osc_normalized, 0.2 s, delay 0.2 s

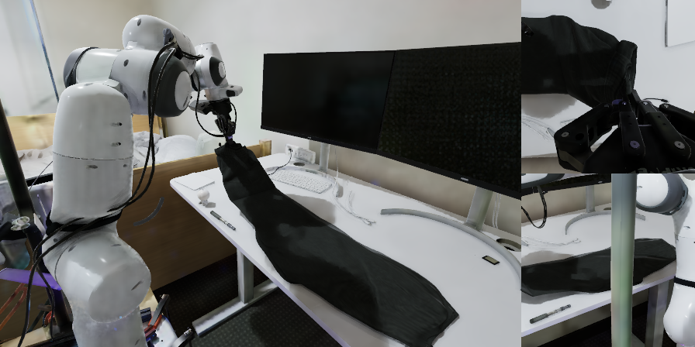R 526 411 229, 21 -1 -98, 5 100 0, 9. Camera 5 -478 500, 56 74 -37, 80 -60 0

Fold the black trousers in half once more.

[-0.010, -0.219, 0.217, -0.002, 0.006, 0.001, 0.99]
